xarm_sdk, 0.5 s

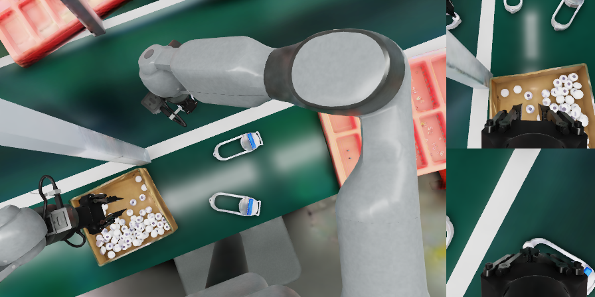R 521 -65 33, 0 0 -100, 87 50 0, 4. L 314 182 107, 0 -34 -94, -100 0 0, 29. Camera 280 -111 871, 10 -2 -99, -35 -94 -2
right.set_servo_cartesian([520.6, -65.1, 32.5, -179.9, 0.0, 120.0])
right.set_gripper_position(35)
left.set_servo_cartesian([313.6, 182.1, 106.7, 180.0, -20.2, -89.9])
left.set_gripper_position(275)

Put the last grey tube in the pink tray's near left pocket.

right.set_servo_cartesian([511.3, -76.1, 57.0, -179.4, -0.1, 119.3])
right.set_gripper_position(14)
left.set_gripper_position(280)
